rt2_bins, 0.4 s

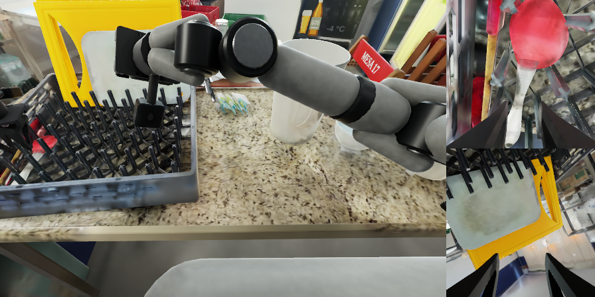R 469 217 263, 70 56 -45, -39 82 41, 44. L 428 521 87, 1 1 -100, 31 -95 -1, 30. Base. Camera 63 60 447, 71 -1 -71, -1 -100 1

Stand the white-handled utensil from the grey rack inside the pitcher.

0 128 128 128 128 128 128 129 127 129 117 128 128 129 167 128 128 128
